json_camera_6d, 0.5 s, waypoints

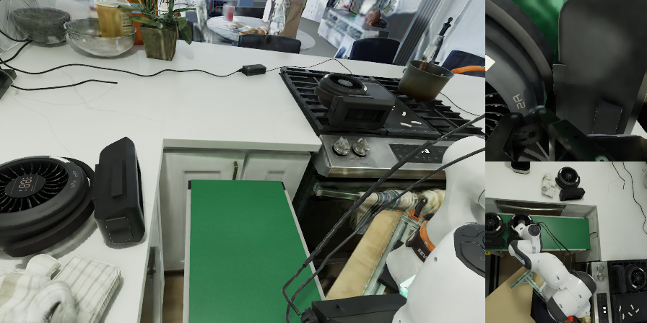R 175 383 354, -11 90 42, 98 3 20, 77. Camera 486, 15 -76 -63
{"arm": {"position": [0.175, 0.383, 0.354], "rotation": [-0.167, -0.433, 0.886, 0.979, 0.031, 0.199], "gripper": 0.077}}

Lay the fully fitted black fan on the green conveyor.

{"arm": {"position": [0.175, 0.387, 0.361], "rotation": [-0.164, -0.433, 0.886, 0.980, 0.030, 0.196], "gripper": 0.037}}
